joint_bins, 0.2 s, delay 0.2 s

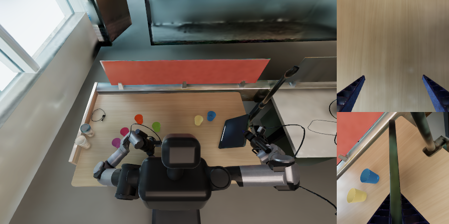R joints 68 -105 -22 -95 -60 -25 -10, 378 -551 206, 84 4 -55, -33 -76 -55, 14. L joints -16 49 -19 -128 67 86 130, 263 130 117, 2 -47 -89, -100 -3 0, 103. Camera -138 10 1294, 55 2 -84, -1 -100 -3

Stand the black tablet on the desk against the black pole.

128 109 129 147 132 130 138 0 128 128 128 128 128 128 128 255
